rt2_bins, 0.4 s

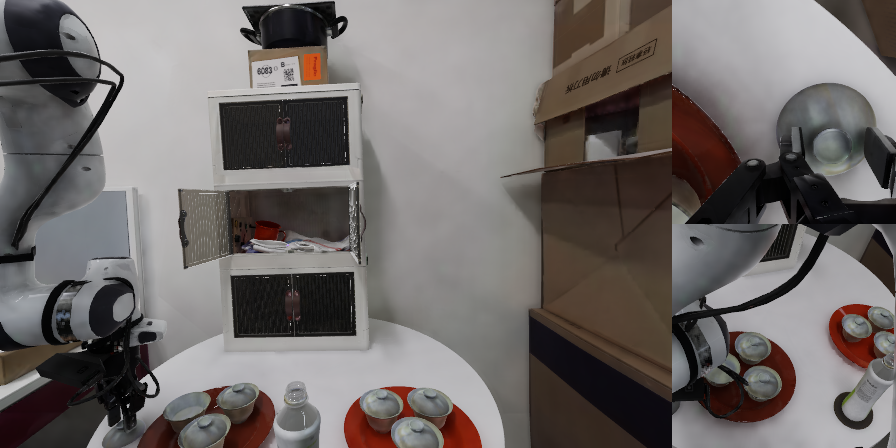R 384 254 29, 0 0 -100, -2 100 0, 45. Camera 25 -382 459, 92 37 -6, 37 -93 -4

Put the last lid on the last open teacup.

0 128 128 128 128 128 128 124
